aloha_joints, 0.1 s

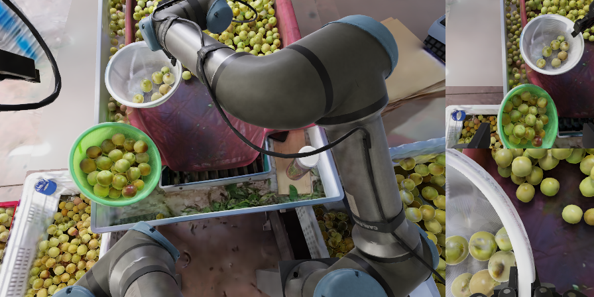R joints -61 -140 -62 -65 108 -1, 725 103 199, -8 29 -95, 49 -82 -29, 13. L joints -46 -55 -110 -86 71 40, 377 310 562, 47 -2 -88, 0 -100 3, 88. Camera 79 -21 915, 40 -2 -92, -6 -100 0
[-0.796, -0.955, -1.928, -1.494, 1.247, 0.704, 1.00, -1.057, -2.443, -1.078, -1.140, 1.884, -0.009, 0.15]

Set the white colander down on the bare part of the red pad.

[-0.796, -0.955, -1.928, -1.494, 1.247, 0.704, 1.00, -1.095, -2.424, -1.088, -1.212, 1.860, -0.211, 0.00]
